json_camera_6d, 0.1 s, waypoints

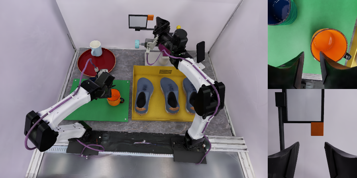R 121 -352 776, -64 -71 27, 0 -36 -93, 56. L -171 30 864, -5 -8 100, 100 -6 5, 34. Camera 903, 2 -50 -86
{"right": {"position": [0.121, -0.352, 0.776], "rotation": [-0.764, 0.601, -0.234, 0.002, -0.361, -0.933], "gripper": 0.056}, "left": {"position": [-0.171, 0.030, 0.864], "rotation": [-0.054, -0.995, -0.079, 0.997, -0.058, 0.050], "gripper": 0.034}}

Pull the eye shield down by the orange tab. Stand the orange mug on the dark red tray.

{"right": {"position": [0.122, -0.354, 0.772], "rotation": [-0.761, 0.609, -0.225, 0.003, -0.344, -0.939], "gripper": 0.056}, "left": {"position": [-0.171, 0.029, 0.864], "rotation": [-0.052, -0.996, -0.077, 0.997, -0.056, 0.052], "gripper": 0.033}}
